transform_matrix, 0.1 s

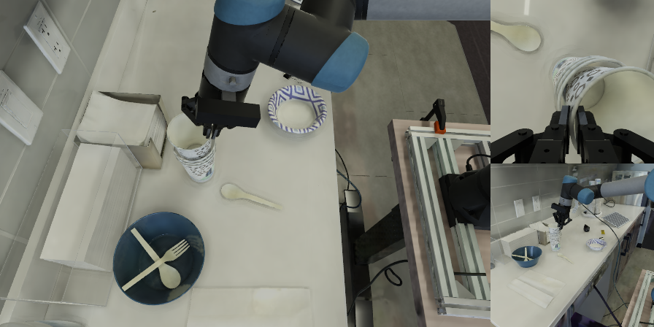R 677 2 177, 25 3 -97, 96 12 25, 6. Camera 591 331 685, 3 -46 -89, -100 -7 0
matrix: -0.123 0.960 0.250 0.677 0.992 0.119 0.031 0.002 0.000 0.252 -0.968 0.177; gripper: 0.006

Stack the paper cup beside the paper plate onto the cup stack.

matrix: -0.123 0.961 0.248 0.677 0.992 0.118 0.032 0.002 0.002 0.250 -0.968 0.161; gripper: 0.008
